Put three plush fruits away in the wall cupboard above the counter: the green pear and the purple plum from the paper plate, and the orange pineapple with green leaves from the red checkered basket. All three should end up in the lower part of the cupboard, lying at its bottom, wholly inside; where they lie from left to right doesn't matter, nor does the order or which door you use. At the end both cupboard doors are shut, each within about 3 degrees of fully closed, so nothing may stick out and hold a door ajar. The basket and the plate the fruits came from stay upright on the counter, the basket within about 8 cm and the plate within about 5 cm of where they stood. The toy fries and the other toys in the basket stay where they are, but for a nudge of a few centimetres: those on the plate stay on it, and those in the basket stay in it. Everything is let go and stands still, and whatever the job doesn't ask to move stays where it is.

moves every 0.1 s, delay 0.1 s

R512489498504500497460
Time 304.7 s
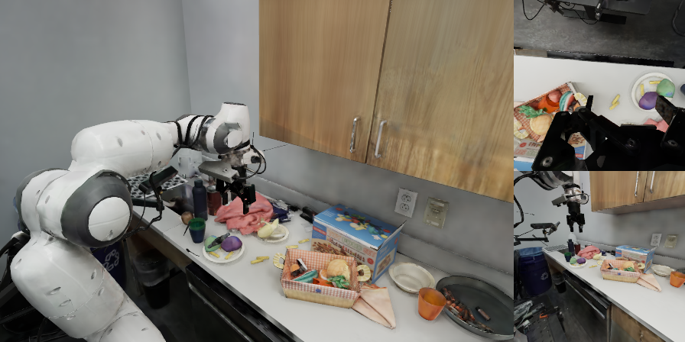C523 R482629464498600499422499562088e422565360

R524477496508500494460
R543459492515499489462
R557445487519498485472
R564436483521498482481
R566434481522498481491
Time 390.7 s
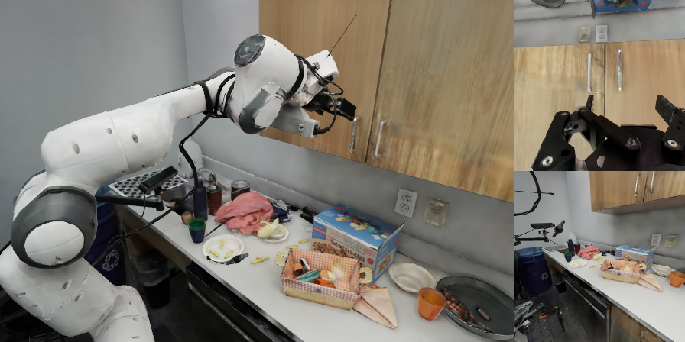C523 R554545447567547558434500575088e418565356

hold
hold
hold
hold
hold
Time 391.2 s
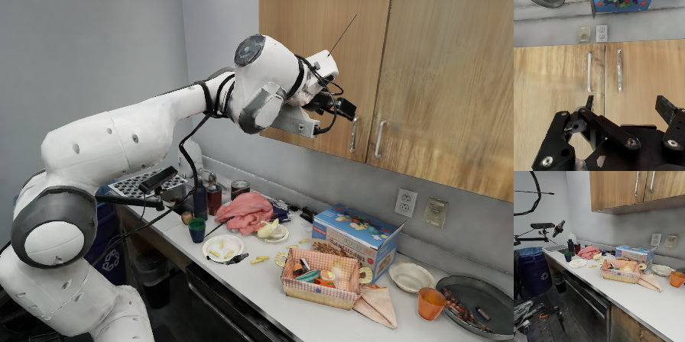C523 R554545447567547558434500575088e418565356

done
